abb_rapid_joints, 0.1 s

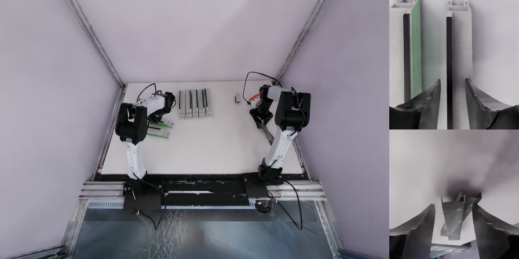R joints -11 119 81 -56 2 -33, 325 -394 27, -6 -3 -100, 39 -92 0, 46. L joints -20 121 86 -59 -51 -96, 397 279 64, 23 74 -63, 96 -28 2, 27. Camera -145 29 852, 49 -1 -87, -7 -100 -3
T_ROB_R: MoveAbsJ [-10.8,118.6,81.2,-56.1,2.3,-33.3], vmax, fine, tool0;
T_ROB_R: g_MoveTo 46.3;
T_ROB_L: MoveAbsJ [-20.0,121.0,85.7,-58.5,-51.3,-95.5], vmax, fine, tool0;
T_ROB_L: g_MoveTo 27.0;

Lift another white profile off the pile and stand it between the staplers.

T_ROB_R: MoveAbsJ [-10.9,119.5,81.3,-56.0,2.2,-33.3], vmax, fine, tool0;
T_ROB_R: g_MoveTo 47.6;
T_ROB_L: MoveAbsJ [-19.9,123.2,85.5,-58.3,-51.6,-95.5], vmax, fine, tool0;
T_ROB_L: g_MoveTo 28.3;
